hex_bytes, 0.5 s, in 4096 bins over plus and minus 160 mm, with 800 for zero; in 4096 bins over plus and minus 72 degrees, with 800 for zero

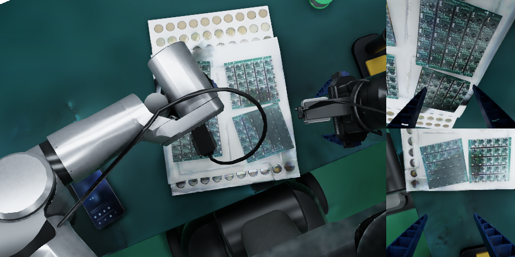R 266 752 93, -21 98 -2, -14 -1 99, 79. L -23 815 128, -2 100 5, -91 0 -42, 80. Camera 877, -1 100 9, 100 1 0

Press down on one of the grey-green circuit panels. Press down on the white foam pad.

8017FD7FD80580280034B5E69038157F88763BD356
